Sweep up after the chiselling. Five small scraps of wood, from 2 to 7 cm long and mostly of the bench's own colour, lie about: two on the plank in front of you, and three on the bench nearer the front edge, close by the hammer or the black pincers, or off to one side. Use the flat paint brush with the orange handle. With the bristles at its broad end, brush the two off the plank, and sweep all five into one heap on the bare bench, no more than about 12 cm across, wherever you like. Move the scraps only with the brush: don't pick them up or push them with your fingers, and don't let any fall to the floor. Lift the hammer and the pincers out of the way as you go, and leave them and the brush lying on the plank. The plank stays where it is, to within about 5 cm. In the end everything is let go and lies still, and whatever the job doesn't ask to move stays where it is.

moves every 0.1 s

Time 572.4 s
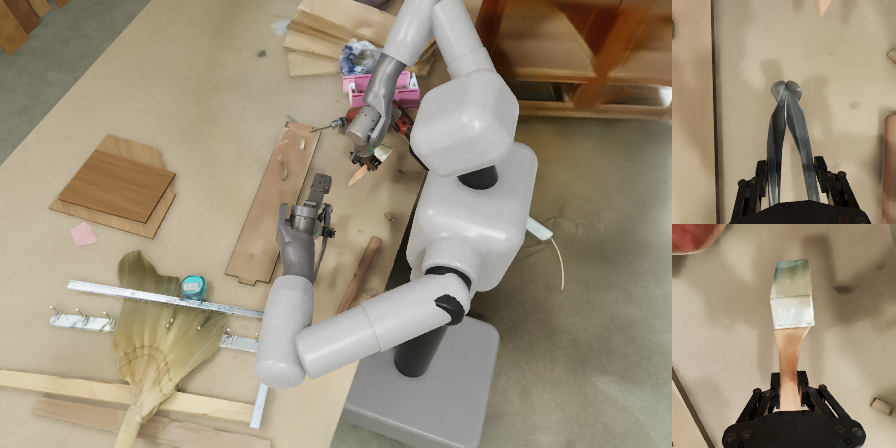C558 R521787481508595530582511444018e554669503 L489788427512586549597499477049e480714318

R488491511498512510490 L472501519
R489493510499509508490 L475500516
R489492509499509508490e522509514 L476500515
R487490511498512511490e527513517 L473500518
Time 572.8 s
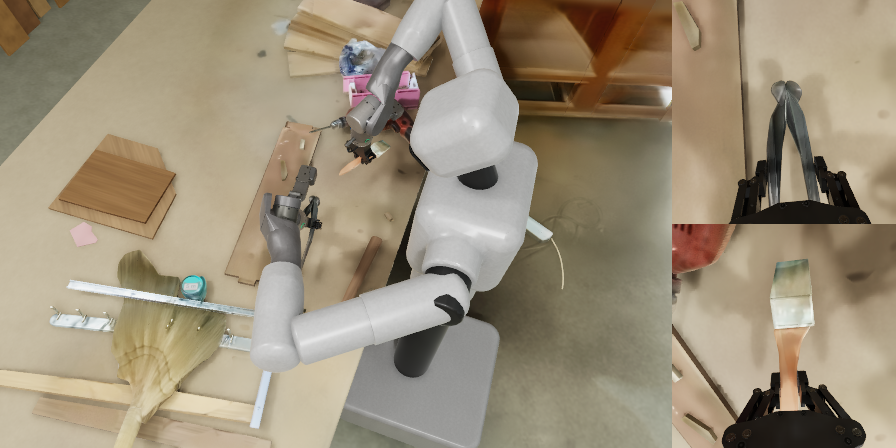C558 R517783485500596527571520432018e562670507 L480788434513586549597499476049e478713325

R490493508498509508490 L477500514
R489492508498510508490 L477500514
R485490512498513511490 L474501518
R489493511499509508490e519515512 L478500513
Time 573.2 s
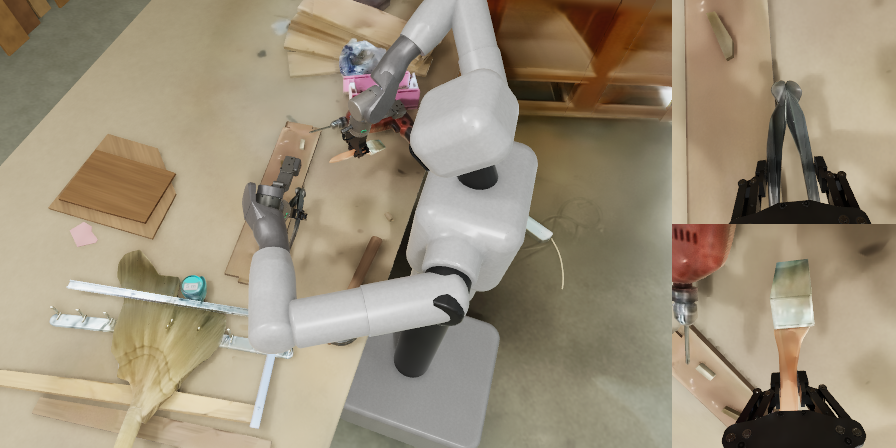C558 R513780488492596525558525423018e569672511 L472788440513586549597499476049e476711332

R489492510499509508490e519519512 L479500512
R486491510497513511490 L476501516
R483488514497515513490 L469500520
R483487516498515513490 L471500518
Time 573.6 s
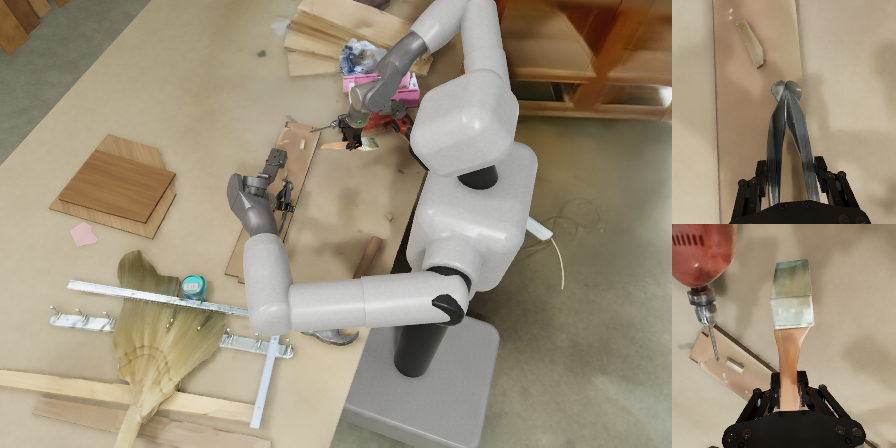C558 R507776493481595524538530413018e578679515 L461788447513586549597499476049e476710341

R483487516498515513490e520521509 L473500517
R483487516498515513490e519526509 L473500516
R484491513497516512490 L477502514
R485492513497516512490 L480504511
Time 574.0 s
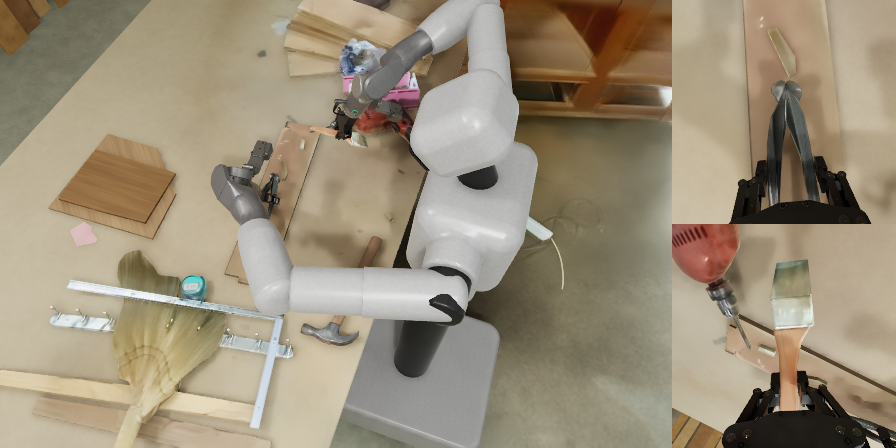C558 R500771498469591527513532406018e584685518 L452788453512586549597500476049e476710350

R486494513499515512490e508517504 L487508508e503509514
R487495512499515512490e506519504 L491511505e502511511
R489499508498515512490 L497513503
R489500508499515512490 L498513502
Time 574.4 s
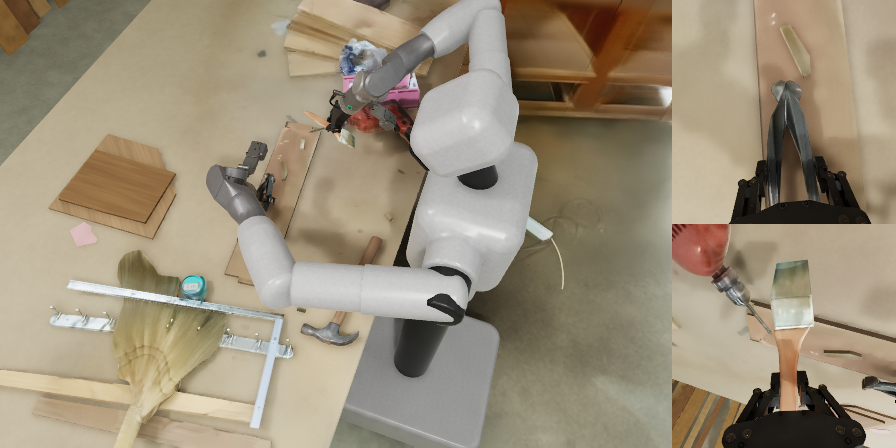C558 R494768503459585533486530406018e586690519 L449792455512586549597500477049e477713354

R489499508499515511490 L499514500
R489499508499515511490 L500513499
R488498508499515511490 L500511499
R488499509499514511490e491506501 L500509500
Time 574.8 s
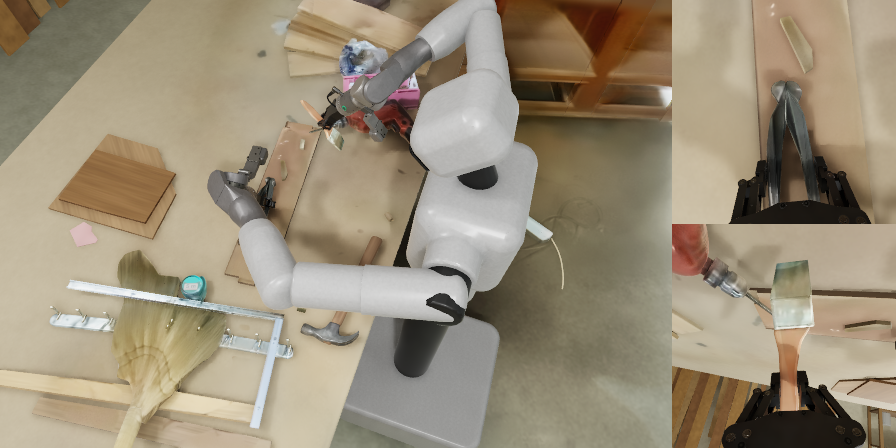C558 R488767506453578541461524411018e583691519 L449796455512586549597500477049e477715355

R488499510499514511490e489506501 L499507500
R489500510499515512490 L499506500
R488499509500515512490 L499505500
R488499509499515511490 L500504500
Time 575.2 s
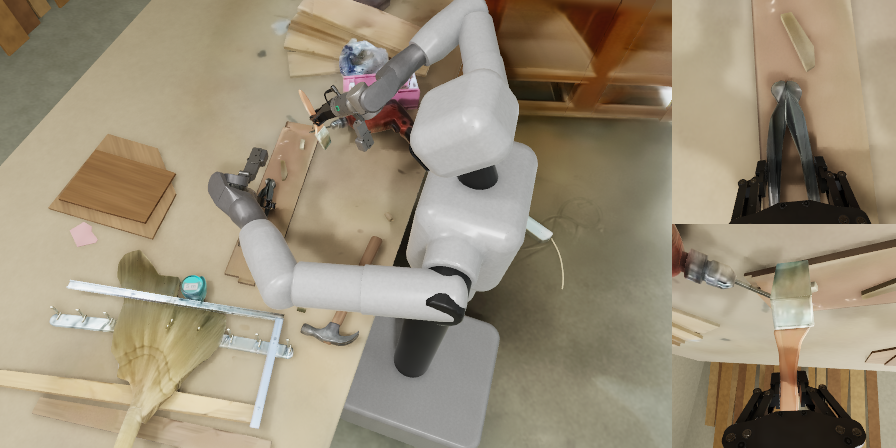C558 R483766510450570551440513421018e578692519 L449797455512586549597500477049e477716355

R488499509499515511490 L500503499
R489499509499514510490 L500503499
R493500506500509506490 L500503500
R494500505500507505490e486493496 L500502499
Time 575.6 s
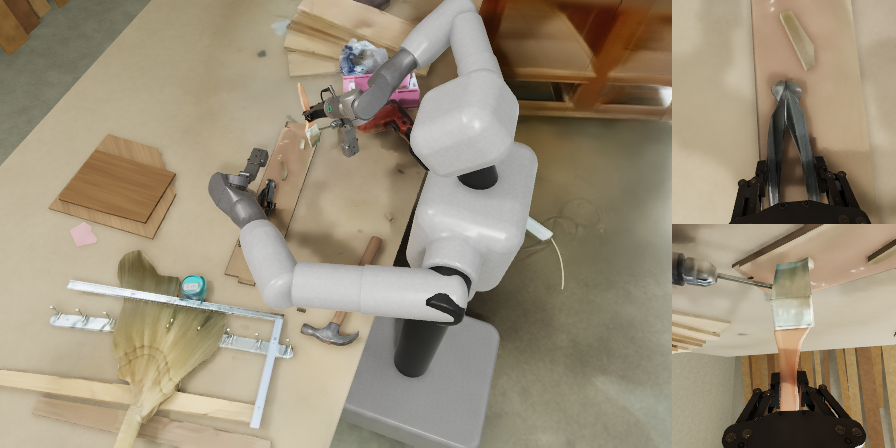C558 R479765513450564558426504432018e572692518 L449798455512586549597500477049e477716355

R494500505500507505490e486491495
R494498506500507505490 L499502499
R495499506500507505490
R497501504500505503490
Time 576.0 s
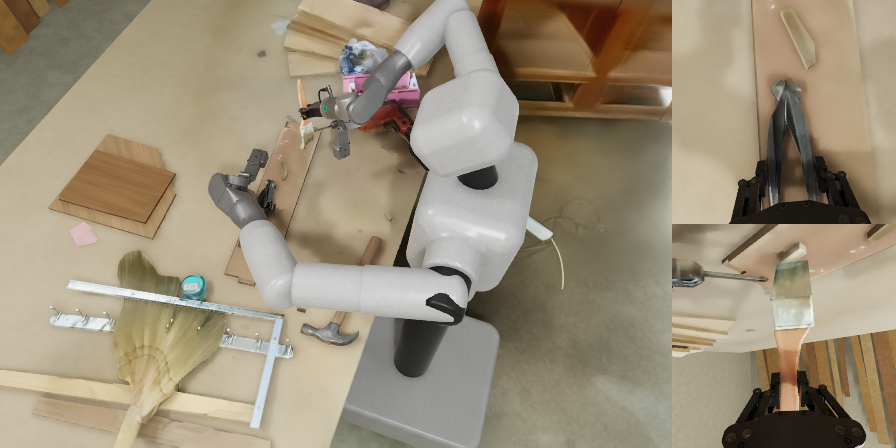C558 R477764514451561562421498439018e567690517 L449798454512587549597500477049e477717355

R497501503500505503490
R496499505500506504490e487493495
R496500504500505503490e489491495
R498499503
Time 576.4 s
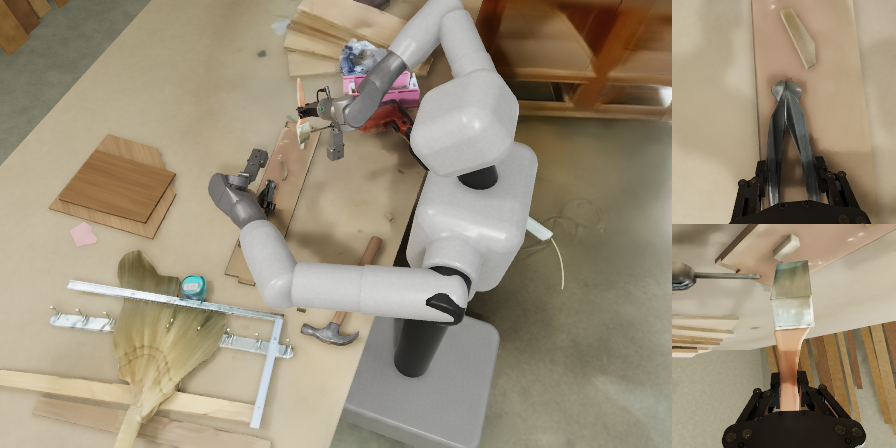C558 R476764515452559565417494444018e564689515 L449798454512587549597500477049e477717355

hold
hold
hold
L500500500500500500514
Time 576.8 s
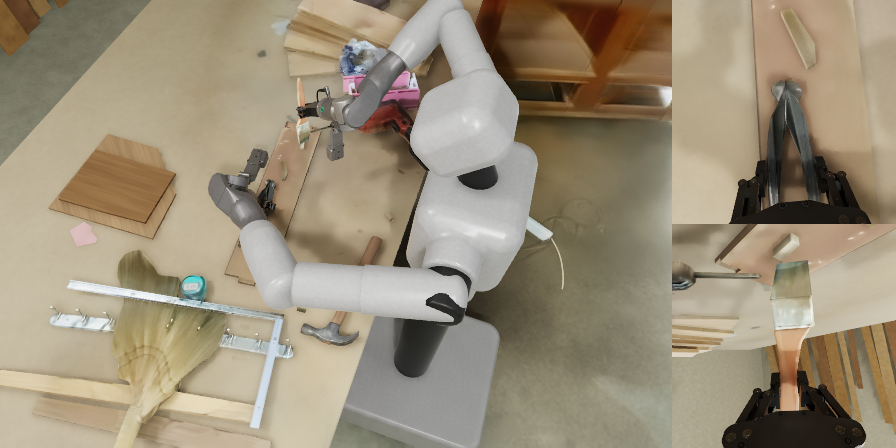C558 R476764515452559565417494445018e564689515 L449798454512587549597500477049e477717355

L500500500500500500512
L500500500500500500510
hold
hold
